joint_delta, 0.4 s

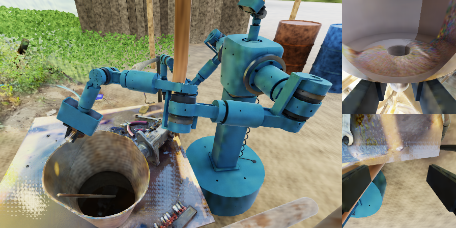R joints 129 -87 73 105 19 -139 -154, 384 -422 132, 1 -1 -100, 1 -100 1, 72. L joints -10 91 22 -28 -99 61 72, 812 252 337, 53 -1 -85, -82 23 -52, 24. Camera 476 858 835, -9 -82 -56, -99 11 0

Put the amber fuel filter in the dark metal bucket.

L546484502561536516639476
